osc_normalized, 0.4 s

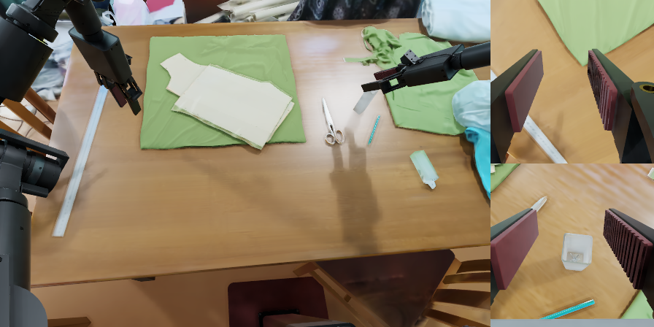R 620 -219 133, 47 39 -79, 65 -76 0, 54. L 559 459 142, 1 1 -100, -56 -83 -2, 38. Camera 74 215 755, 44 -7 -90, -7 -100 4

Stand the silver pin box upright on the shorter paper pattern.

[-0.019, -0.007, 0.005, 0.003, 0.003, 0.000, -0.32, 0.000, 0.000, 0.000, 0.000, 0.000, 0.000, 0.06]
